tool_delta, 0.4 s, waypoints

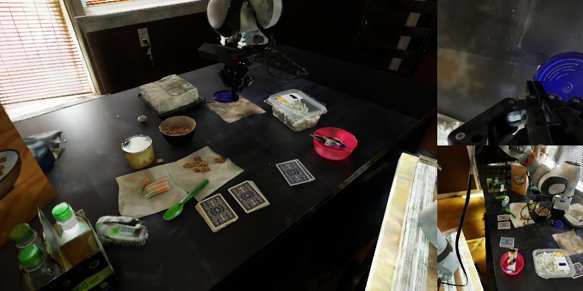R 41 371 751, -1 100 -1, -75 0 66, 4. Camera 486, -2 60 80, 100 3 0

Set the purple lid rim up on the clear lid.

R366352489500498499497
